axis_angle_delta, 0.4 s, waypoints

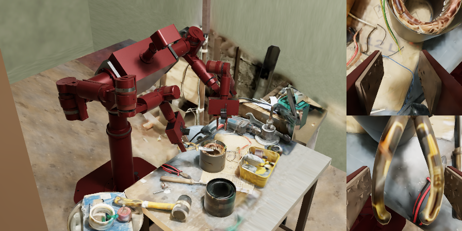R 520 -42 127, 34 22 -91, 53 -85 -1, 61. L 583 155 151, 18 -27 -95, -74 -67 6, 30. Base. Camera 1454 -1153 1283, -55 61 -56, 74 67 0

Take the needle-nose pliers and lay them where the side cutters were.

right position: -2.0 0.8 -0.9; rotation: -0.01 -0.01 -1.00 24.4; gripper: 2.1
left position: 2.2 4.1 -3.5; rotation: 0.14 0.15 0.98 22.9; gripper: 2.9
